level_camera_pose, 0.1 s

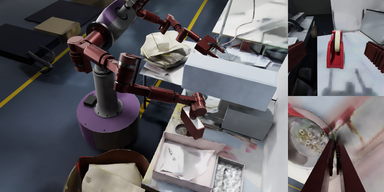R 249 1042 782, 0 100 1, 36 1 -93, 3. L 521 890 1364, 75 30 -59, -62 1 -78, 92. Base. Camera 1058, 0 69 73, 100 0 0
R562761446500600501536501407003 L630723591575530441438501422092 B500500500

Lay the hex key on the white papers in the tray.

R562755445500600500536500407000
